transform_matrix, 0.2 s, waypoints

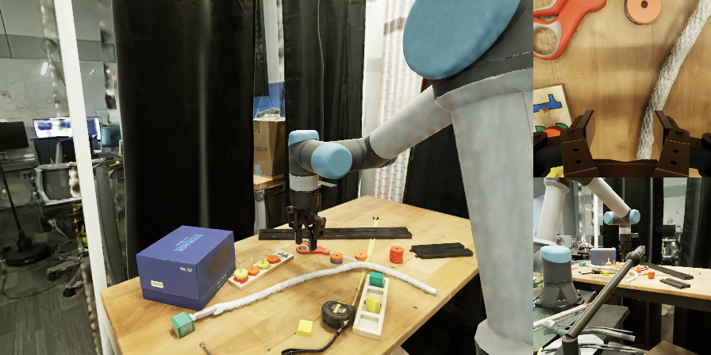R 561 -99 90, 0 0 -100, -99 17 0, 48. Camera 79 500 466, 70 -67 -24, -70 -71 -5
matrix: -0.168 -0.986 -0.001 0.561 -0.986 0.168 0.002 -0.099 -0.001 0.002 -1.000 0.090; gripper: 0.048

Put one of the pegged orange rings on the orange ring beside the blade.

matrix: -0.248 -0.969 -0.001 0.631 -0.969 0.248 0.002 -0.014 -0.001 0.001 -1.000 0.090
